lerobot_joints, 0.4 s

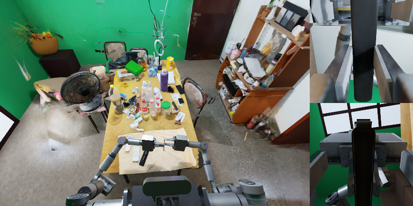R joints 115 -86 -94 -74 96 78 16, 451 -51 210, 15 99 5, -13 7 -99, 61. L joints -111 -86 127 -94 -92 61 -31, 422 -26 215, -14 -99 -4, 13 -6 99, 16. Camera -63 36 1266, 66 -2 -75, -5 -100 -2
{"right_j1.pos": 115.4, "right_j2.pos": -86.3, "right_j3.pos": -93.8, "right_j4.pos": -73.5, "right_j5.pos": 95.8, "right_j6.pos": 78.4, "right_j7.pos": 16.4, "right_grip.pos": 76, "left_j1.pos": -110.8, "left_j2.pos": -86.5, "left_j3.pos": 126.6, "left_j4.pos": -94.4, "left_j5.pos": -92.3, "left_j6.pos": 61.5, "left_j7.pos": -31.0, "left_grip.pos": 20}

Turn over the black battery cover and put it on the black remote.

{"right_j1.pos": 114.1, "right_j2.pos": -83.0, "right_j3.pos": -91.5, "right_j4.pos": -74.8, "right_j5.pos": 98.3, "right_j6.pos": 81.5, "right_j7.pos": 16.5, "right_grip.pos": 77, "left_j1.pos": -110.8, "left_j2.pos": -86.5, "left_j3.pos": 126.6, "left_j4.pos": -94.4, "left_j5.pos": -92.3, "left_j6.pos": 61.5, "left_j7.pos": -31.0, "left_grip.pos": 12}
